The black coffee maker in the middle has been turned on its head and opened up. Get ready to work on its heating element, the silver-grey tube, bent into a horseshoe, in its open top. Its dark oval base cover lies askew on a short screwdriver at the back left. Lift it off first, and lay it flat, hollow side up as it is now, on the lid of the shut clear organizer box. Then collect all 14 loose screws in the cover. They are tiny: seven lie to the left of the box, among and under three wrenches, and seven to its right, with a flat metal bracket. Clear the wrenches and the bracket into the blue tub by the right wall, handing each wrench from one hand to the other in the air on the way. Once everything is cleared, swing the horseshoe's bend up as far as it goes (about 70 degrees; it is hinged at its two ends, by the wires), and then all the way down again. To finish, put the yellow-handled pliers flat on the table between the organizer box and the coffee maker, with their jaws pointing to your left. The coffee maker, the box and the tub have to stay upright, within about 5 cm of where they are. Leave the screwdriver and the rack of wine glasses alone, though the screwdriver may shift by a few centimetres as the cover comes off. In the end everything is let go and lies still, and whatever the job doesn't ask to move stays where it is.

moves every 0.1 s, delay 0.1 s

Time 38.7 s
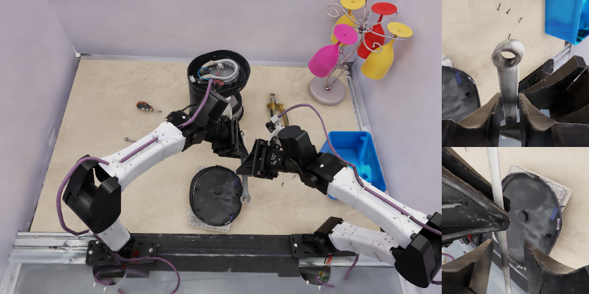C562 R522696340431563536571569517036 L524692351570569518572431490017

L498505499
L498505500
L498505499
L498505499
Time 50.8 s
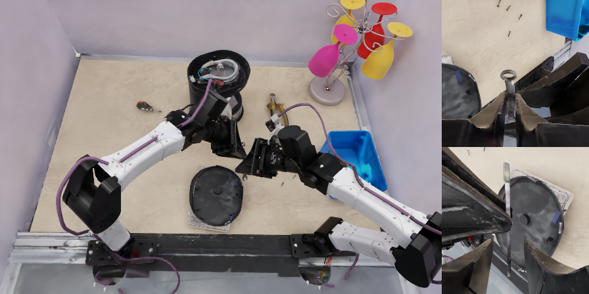C562 R522696340430562536570569518036 L524692350570570517572431489009

L499502501
L499502501
L499502501
L499502501
L499502501
L499502501
R501501499499500500464 L499502501
R501501499499500500464 L499502501
R501501499499500500476
hold
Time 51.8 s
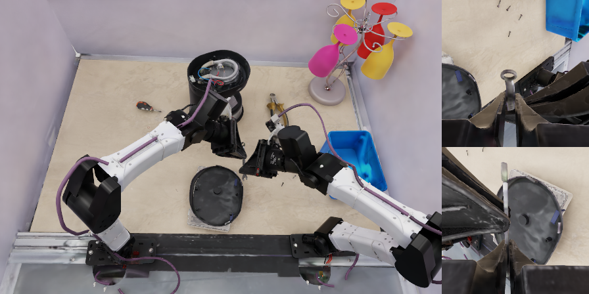C562 R522696340431562537571568517003 L524692350570570517572431489009

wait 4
L500502500500500501524
L500502500500500501524
L500501500500500501522
hold
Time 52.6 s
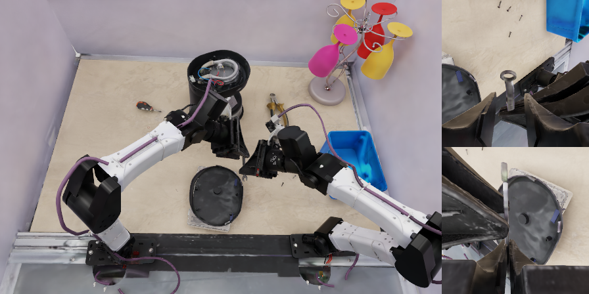C562 R522697340431563536571569517003 L524692351569570517572431489031

hold
R500498501
R500498501
R500498501 L494495498
R500498501 L488489496
R500498501 L473483494499500503500
L461476492499501506500
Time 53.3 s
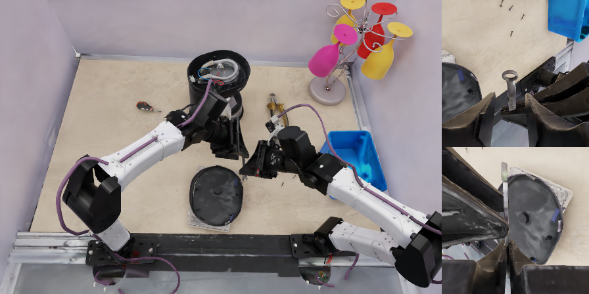C562 R522697340431563536571569517003 L521692350567572516574433492031

R510498502 L442480493498503513500
R520498503 L429489491497505520500
R538497505501500498498 L418514490494507528500
R550498503501498496498 L410534489491507535500
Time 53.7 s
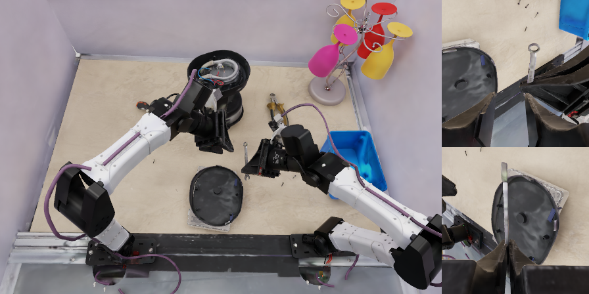C562 R527696342431562538571569514003 L506687352558579517581442492031

R562501500499497488498 L406546493489508538500
R568503497496496481498 L406550500489508540500
R575500497494494473498 L409553509488509540494
R582496498494494469498 L410551515489509540494
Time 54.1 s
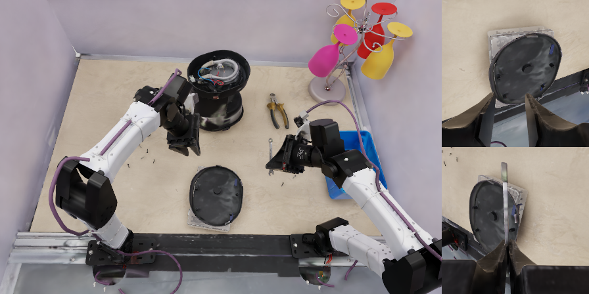C562 R547696346443572540580560508003 L481700354528596508596472494031

R589500497492494466498 L416551519491508531495
R594505493490494464498 L421552520493507523500
R597505492489494462498 L435555516495506514500
R597503494488494461498 L449561510496506509500
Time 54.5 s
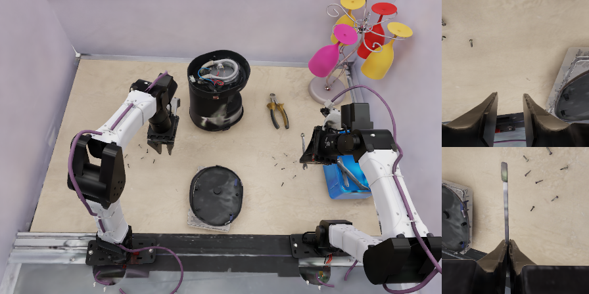C562 R574695349468588536594534501003 L459715362505600502600495493026

R598501496490494465498 L469560503497506505500
R599499498491494469498 L483555500498506503500
R593513499493494479498 L491542499499505502500
R585527501495492486498 L494532499499503501500
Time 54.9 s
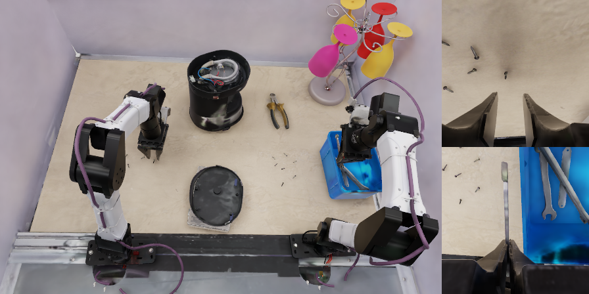C562 R603696350494596528600507497003 L452730364501600500599499489026

R557551501497491492498 L494521497498502501500
R533569503499490494498 L494514493497502501500
R511573503500491496498 L493510490496501501500
R506565508502493496498 L493509487495501502500
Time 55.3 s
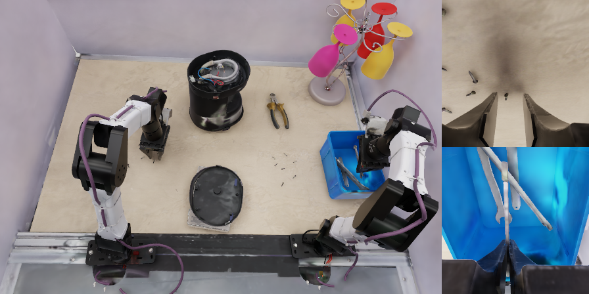C562 R615717347496598521600504500003 L452734366502600504599498488026

R508548513505495495498 L493508486494501502500
R507538514505496495498 L493508486494501502500
R506523512505497496498 L494507487494501502500
R505512510503497497498 L495505489495500501500
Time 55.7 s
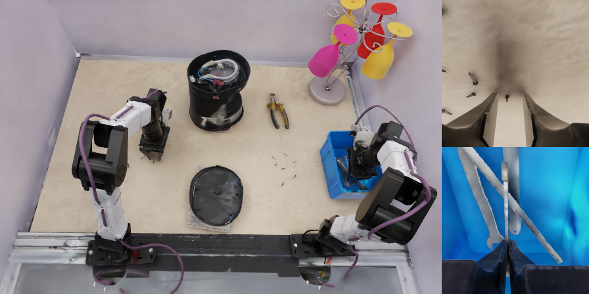C562 R616728349498597524600502502003 L451735365501600501599499487026

R503505506502497497498 L497502493497500501500
R501503503501497498498 L498502494
R500503500499497499498 L498502494
R499503499499497499498 L498502494
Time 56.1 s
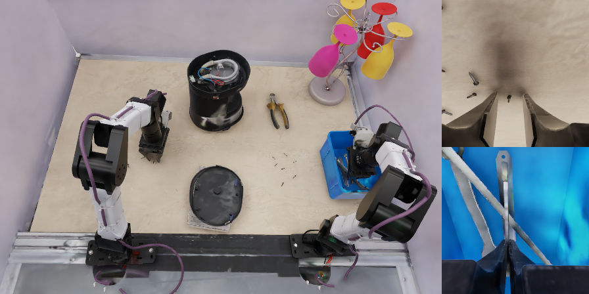C562 R617728351499596527600500502003 L451735365501600501599499487026

R499503498498497500498 L498502495
R499503498 L498502495
R500503498 L498502495
R500501498 L498502495
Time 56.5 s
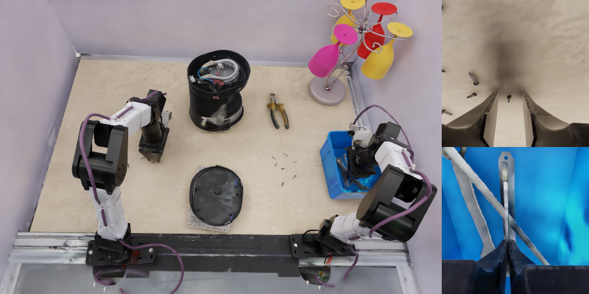C562 R617729351498597526600500505003 L451735365501600501599499487026

L498502495
L498502495
L498502495
R500499499500501500514 L498503495498500501474
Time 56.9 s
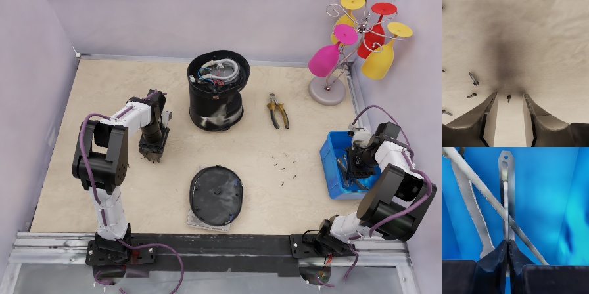C562 R617729351499597525600500505003 L451735365501600501599499487026

R499499499500501500513 L498503495498500501474
R499498499500501500511 L498504495498500501483
R499497499 L497503496
R499488499 L498502499
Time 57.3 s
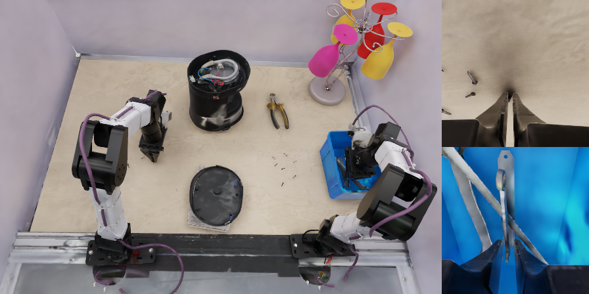C562 R617729351499597525600500505015 L451735364502600501599498487004

R499479499 L498500500
R500464500 L498491500
R502449505 L498481500
R500433507504500498500 L502461498
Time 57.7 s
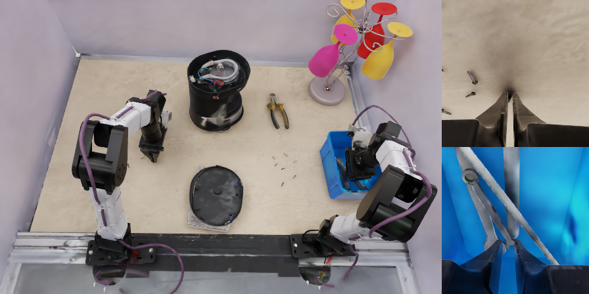C562 R617724350498597523600501505015 L451735363500600498599500487004

R496426503 L509442501
R476427497499503500500 L529432496505500498497
R459431493496506502500 L547428484507500497497
R436454489492514503500 L566441467507500497497
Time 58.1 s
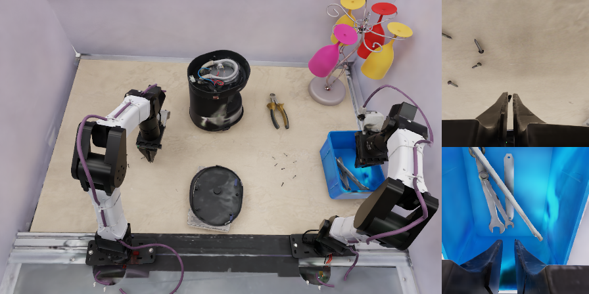C562 R613703353500596527600498507015 L453724359498600494599501486004

R424474487489522504500 L577456459506498497497
R420499483487529504506 L579472456505495497497
R423511484487534503506 L578482454504493497497
R430525486488537502508 L576489453504492496497
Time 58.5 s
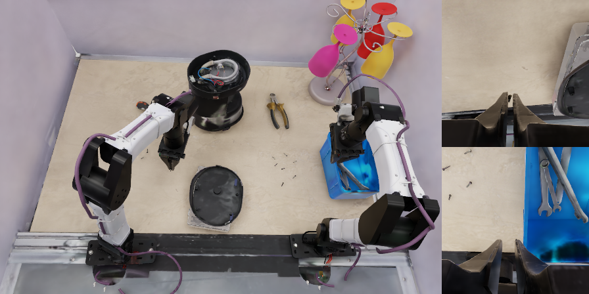C562 R587699351498599517600502498020 L475716345496600495598503480004

R435540485487538501500 L577490453504491495497
R446555487486537501505 L570499460505491495497
R454561495490536500500 L563507467505490494497
R468561503495530500500 L546516482504490494497
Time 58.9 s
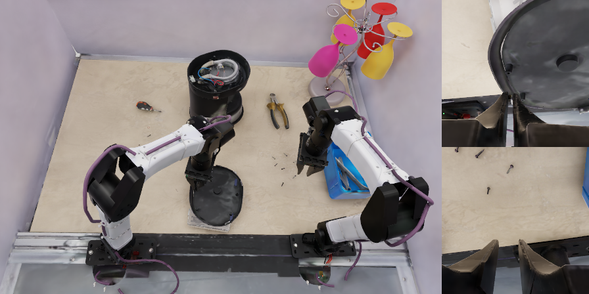C562 R569713343501600499596499473025 L493717330494600496598505480004

R475559508500522501500 L533522494503491494497
R483550511504515502500 L523515501503493494497
R488543513505510502500 L520505505504494493497
R491532513505507503500 L520496505504496492497
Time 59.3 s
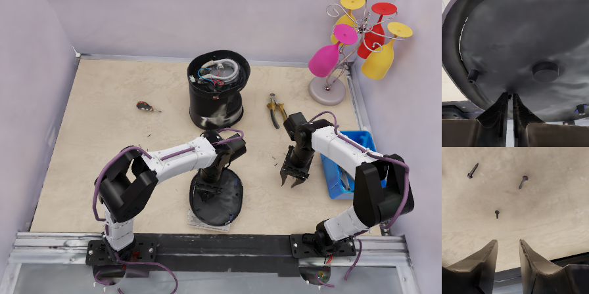C562 R564730342502600496591496458025 L497724327493600495599506484004

R493524512504505502500 L518494505504497493497
R495514509504504502500 L517493504503497493497
R496507507503503502500 L516493503503498494497
R497504504502503501500 L514493503503498494497
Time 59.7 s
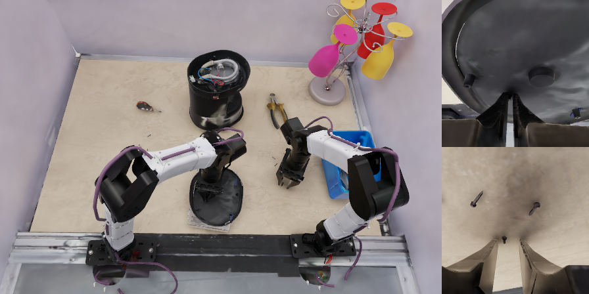C562 R563736345501600499590499456025 L498725328495600497599504487004

R498502502 L512493502502499495497
R498502501 L510493502502500496497
R499502500 L507492501501500497497
R499502500 L505493502501500497497
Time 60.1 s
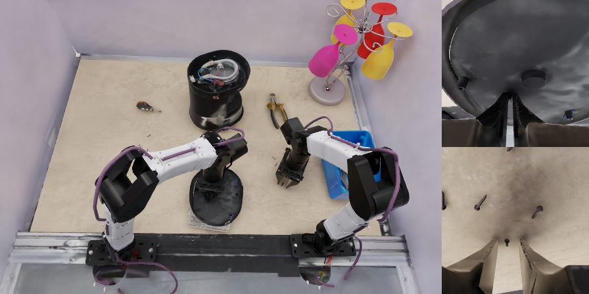C562 R563736345501600500590499455026 L500724328497600498599503488004

R499502500 L503494501
L501496500
L500497500
hold
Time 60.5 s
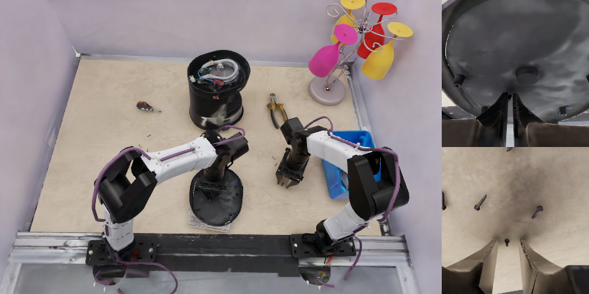C562 R563736345501600500590499455026 L501723328499600499599501488004

hold
hold
R499502500
R499502500499502500475 L499499500500501500517
R499503500499502500475 L499499500500500500517
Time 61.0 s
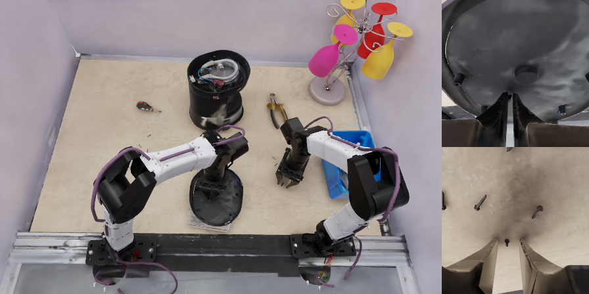C562 R563736345500600500589499455017 L501723328499600499599500488004

R499503500500501500483 L499498500500501500515
R499503501 L499497500
R498502503 L497489502
R497500504 L494481503
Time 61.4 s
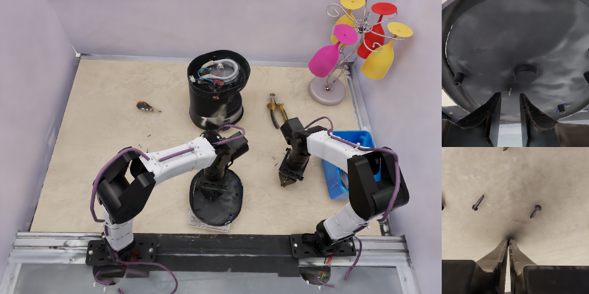C562 R563736345501600499589499455004 L501722329500600500599500488019

R496491504 L479478510500502501500
R496482504 L465479515499504501500
R493464503 L443488525499507503500
R490447503501499501498 L430495531498510503500
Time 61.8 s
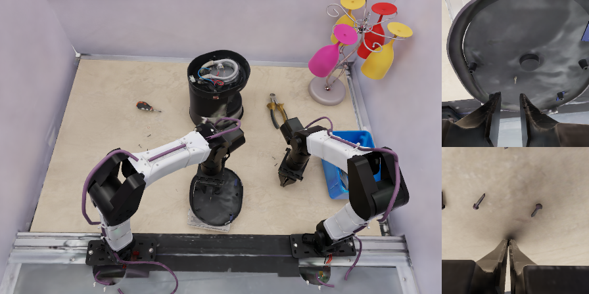C562 R562734345501600499589498454004 L496714334503600502599497488019

R474437496501497501498 L420503533498515504505
R461433486500495501498 L414510531496518505505
R444448474499494500498 L412512531496521505505
R436464467497495499498 L413512532496522504500
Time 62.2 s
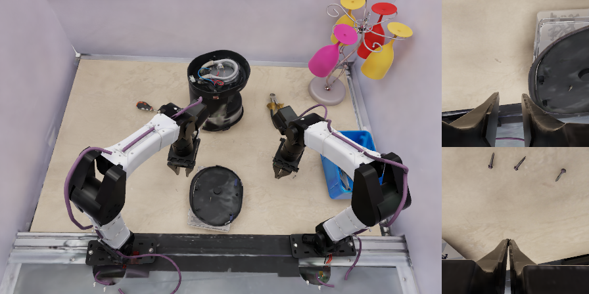C562 R550718345499600502592502461004 L472713347502600502598498482024

R433480465497497499498 L414512532497523503500
R432489469497498498498 L415512533496524503500
R431496473498500498498 L418517535496524503500
R429497476499500499498 L422523538496524502500
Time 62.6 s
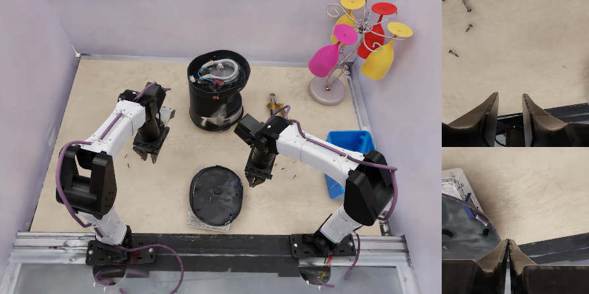C562 R527715334500600500595500470004 L446714358501600502595500470025

R438505481500501500498 L435537531496519502500
R449513485500501500498 L447547526497515501500
R470518493 L467553518498512501500
R482518500501503501498 L480554512498509501500
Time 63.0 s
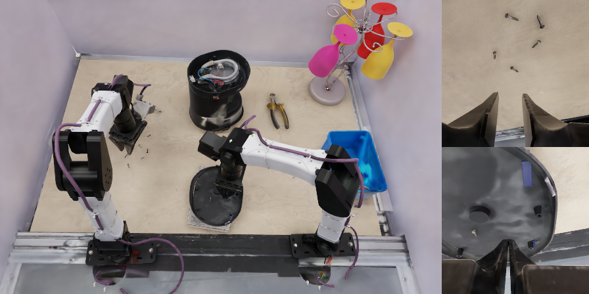C562 R511721326503600498596497472004 L429722366501600500591500459025

R488508505502503503498 L490548504498506501500
R493502505501502502498 L493542499497504501500
R498500502 L494531497497503501500
L494524496497502501500
